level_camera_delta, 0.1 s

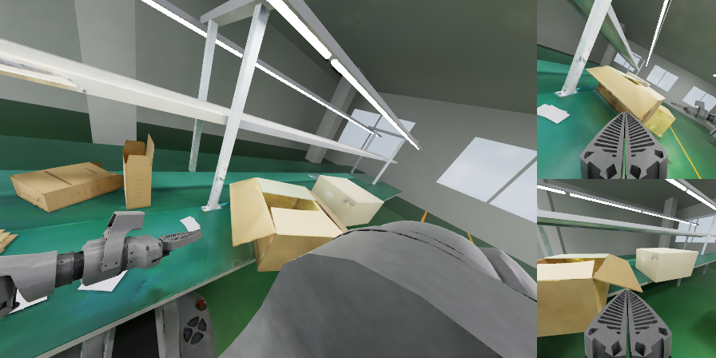R 615 395 476, -14 25 96, 99 -1 15, 0. L -95 420 375, 68 17 71, 69 -49 -54, 0. Base. Head -40 30. Camera 606, 13 39 91, 95 -32 0

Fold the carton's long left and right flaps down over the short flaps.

R500500500500500500500 L507508501503502504500 B500500500
